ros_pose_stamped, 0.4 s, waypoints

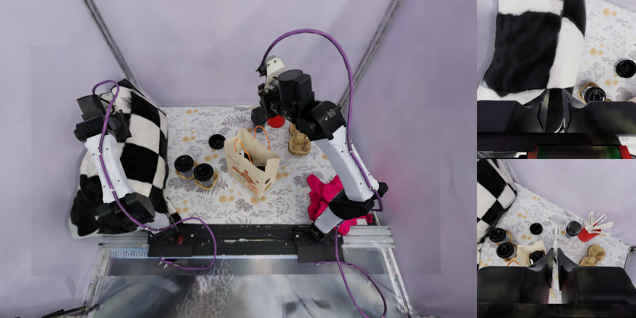R 328 -61 459, 82 44 -37, 50 -86 11, 5. L 316 456 312, 67 22 -71, 32 -95 0, 24. Camera -184 4 957, 51 2 -86, 1 -100 -2
right_pose: {position: {x: 0.3278, y: -0.0615, z: 0.4588}, orientation: {x: -0.788, y: -0.248, z: -0.554, w: 0.103}}
right_gripper: {position: 0.0048}
left_pose: {position: {x: 0.3162, y: 0.4557, z: 0.3123}, orientation: {x: -0.912, y: -0.150, z: -0.376, w: 0.061}}
left_gripper: {position: 0.0242}

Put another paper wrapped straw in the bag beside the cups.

right_pose: {position: {x: 0.2301, y: -0.0528, z: 0.4555}, orientation: {x: -0.777, y: -0.333, z: -0.495, w: 0.198}}
right_gripper: {position: 0.0021}
left_pose: {position: {x: 0.3162, y: 0.4556, z: 0.3124}, orientation: {x: -0.912, y: -0.150, z: -0.376, w: 0.061}}
left_gripper: {position: 0.0239}
